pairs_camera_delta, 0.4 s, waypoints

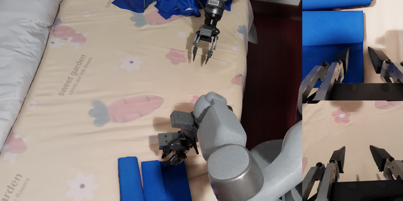R 203 -167 1366, -26 96 11, -93 -27 23, 51. L 45 207 1115, -43 61 66, -9 -76 64, 40. Camera 1005, 0 -65 -76

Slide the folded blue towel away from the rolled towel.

R: position x=+0 y=+0 z=+0 rotation rx=+0.0 ry=+0.1 rz=+0.0 grip=-1 | L: position x=+1 y=-2 z=-2 rotation rx=+0.0 ry=+0.2 rz=+0.0 grip=-1
